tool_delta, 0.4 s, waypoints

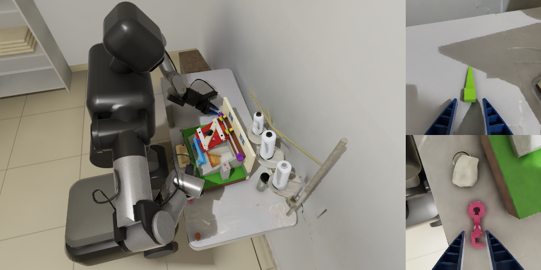R -59 1050 435, 1 96 26, 100 0 -4, 25. L 82 1066 960, 82 57 -1, -1 0 -100, 30. Camera 1085, 0 80 59, 100 0 0

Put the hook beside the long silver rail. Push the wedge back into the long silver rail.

R501501515500500500499 L502501516500500500501
